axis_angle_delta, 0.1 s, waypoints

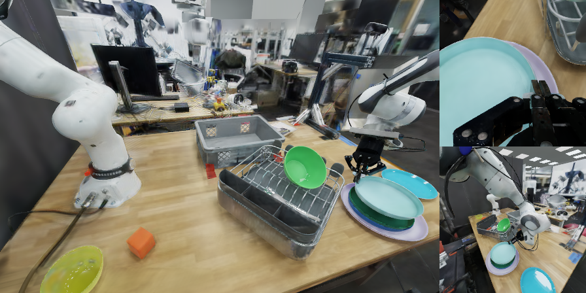R 511 -60 79, -44 59 -68, 89 39 -24, 4. Camera 187 577 536, 80 -24 -55, -27 -96 2

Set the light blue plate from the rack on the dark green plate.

position: -0.3 0.8 -1.2; rotation: -0.55 -0.47 0.69 0.8; gripper: 0.0
